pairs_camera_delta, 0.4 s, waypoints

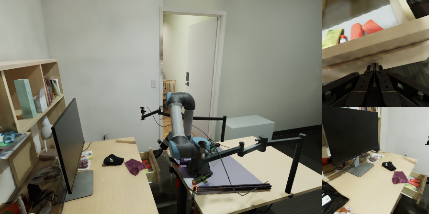R -48 485 1697, -59 80 -4, -8 -1 100, 2. Camera 813, 0 -95 -30

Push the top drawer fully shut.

position x=-29 y=+4 z=-7 rotation rx=-1.2 ry=-1.2 rz=+2.8 grip=-1
